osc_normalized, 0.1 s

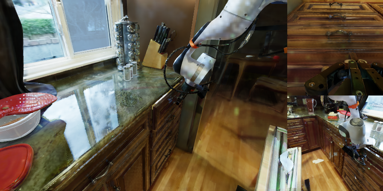R 562 -94 -135, 34 9 -94, -18 98 2, 0. Camera 205 604 338, 61 -63 -48, -72 -69 0

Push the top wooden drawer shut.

[0.015, 0.002, 0.000, -0.001, -0.005, 0.001, 1.00]
